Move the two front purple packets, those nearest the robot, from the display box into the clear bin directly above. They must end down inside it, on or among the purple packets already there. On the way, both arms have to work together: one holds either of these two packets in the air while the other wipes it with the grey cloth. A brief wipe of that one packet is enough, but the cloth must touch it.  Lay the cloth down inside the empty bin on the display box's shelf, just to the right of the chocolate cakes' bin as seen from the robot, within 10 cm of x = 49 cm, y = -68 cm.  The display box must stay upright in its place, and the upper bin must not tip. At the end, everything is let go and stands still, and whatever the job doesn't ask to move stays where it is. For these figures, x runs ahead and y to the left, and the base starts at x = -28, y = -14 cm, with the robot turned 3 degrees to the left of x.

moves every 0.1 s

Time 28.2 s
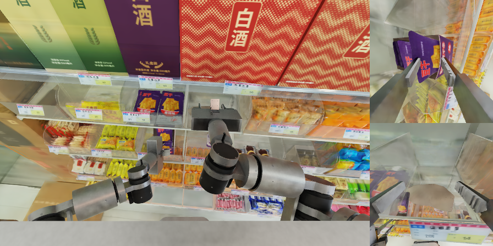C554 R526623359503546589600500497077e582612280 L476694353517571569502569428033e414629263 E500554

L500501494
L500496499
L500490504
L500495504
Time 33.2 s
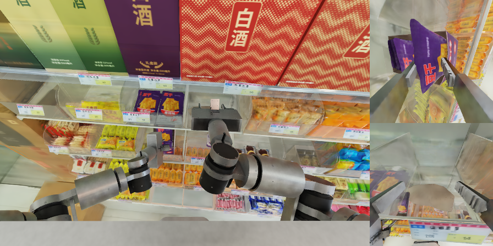C554 R526623359503546589600500497077e582612280 L476696359519573565503566425033e415626269 E500554

L499502500
L499502501
L500502502
L500503502
L500503502
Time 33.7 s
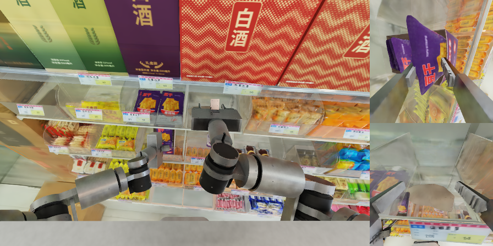C554 R526623359503546589600500497077e582612280 L475697359519573565502566425033e415626269 E500554

L500502501
L500502501
L500502502
L500502502
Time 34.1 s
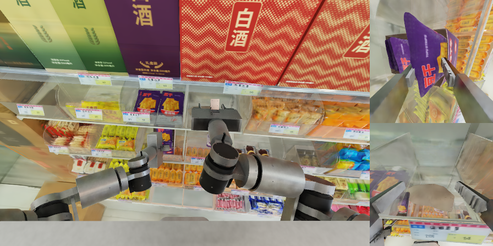C554 R526623359503546589600500497077e582612280 L476698360519573565502566425033e415625270 E500554

L500502502
hold
hold
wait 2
L499500498499500500495
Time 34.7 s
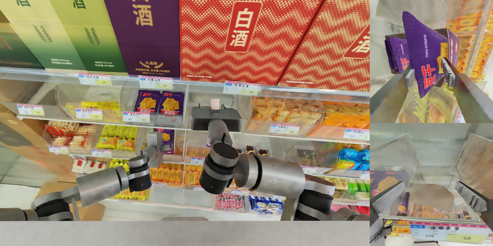C554 R526623359503546589600500497077e582612280 L476698360519574565502566425032e416625270 E500554

L500500497499500500495
L500500495498500500490
Re505493510 L500499494498500500490
Re506491513 L500499493497500500490
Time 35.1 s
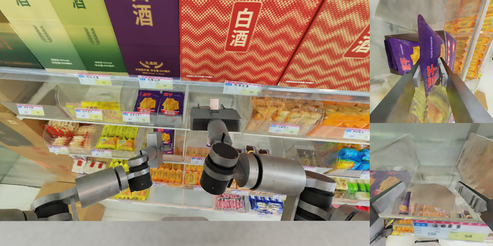C554 R526623359502546589600500497077e583611282 L476697358519575563503564423019e415626269 E500554

L500499492497500500490
L500499492497500500492
L500499491497500501493
Re505491512 L500498492498500500494
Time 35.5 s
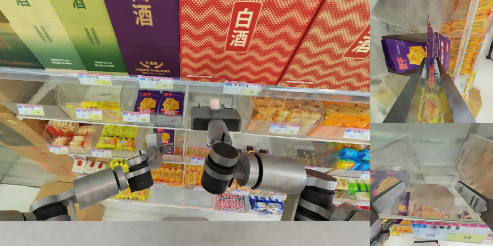C554 R526623359503546589600500497077e583610283 L476696355519578560502560420008e414626268 E500554

Re505490512 L500497493499500500495
L500495493500500500495
L501493494500500500495
L500488492501500500500
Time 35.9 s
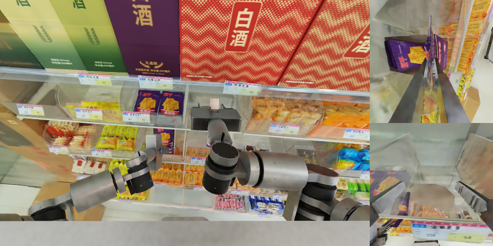C554 R526623359503546589600500497077e584608285 L476693352519578560503560420005e413628266 E500554

Re504492510 L500483490503500500500
Re504491510 L499480486504501500505
L498479483505501501500
R505506505496501500500 L496479479506503502500
